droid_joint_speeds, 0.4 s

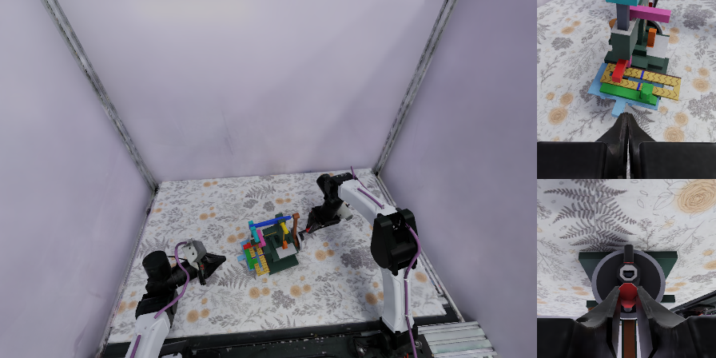R joints 13 121 104 -73 -14 88, 379 -138 95, -6 24 -97, -97 -26 -1, 15. L joints 5 50 23 10 64 15, 251 182 178, 51 -85 -13, -86 -51 1, 0. Camera -95 53 879, 70 -5 -72, -9 -100 -2

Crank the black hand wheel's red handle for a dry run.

[0.00, 0.01, 0.01, 0.00, 0.00, 0.00, 0.89, 0.00, 0.00, 0.00, 0.00, 0.00, 0.00, 1.00]
